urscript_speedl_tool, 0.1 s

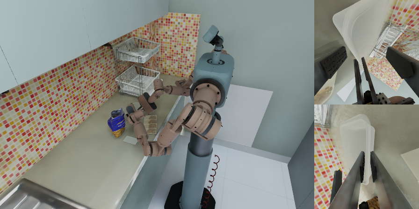R -141 903 1245, -49 76 44, 56 66 -51, 11. L -179 896 1227, -4 42 91, -41 -83 37, 81. Camera 951, 0 56 83, 100 0 0

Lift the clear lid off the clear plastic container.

speedl(in_tool([0.000, 0.000, 0.000, 0.00, 0.00, 0.00]), a=5) # right
rq_move(255) # right
speedl(in_tool([0.018, -0.002, 0.008, 0.00, -0.01, -0.02]), a=5) # left
rq_move(1) # left
